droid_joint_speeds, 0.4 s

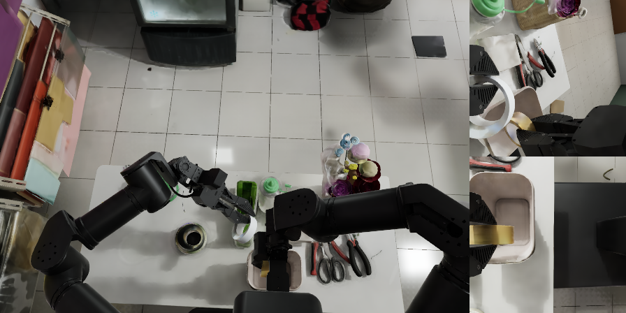R joints 47 -157 -52 -129 -28 -6 56, 237 -12 197, -11 1 -99, 0 100 1, 24. L joints 108 123 104 -107 43 14 -67, 359 39 220, -29 -75 -60, -92 39 -4, 12. Camera 70 51 1262, 41 3 -91, 3 -100 -2

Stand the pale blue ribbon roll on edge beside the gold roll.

[0.39, -0.16, 0.18, 0.03, 0.35, 0.25, -0.25, 0.91, 0.00, 0.00, 0.00, 0.00, 0.00, 0.00, 0.00, 1.00]
